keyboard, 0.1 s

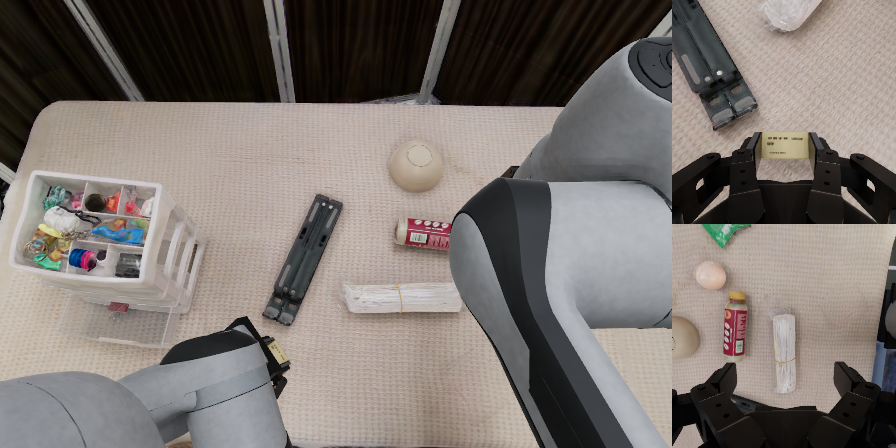R 203 532 179, 0 100 0, -1 0 -100, 85. L -118 781 73, 36 89 28, 60 2 -80, 40. Camera 839, -1 93 37, 100 1 0

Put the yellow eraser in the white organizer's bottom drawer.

L> a12 r2 w3 q2 x40
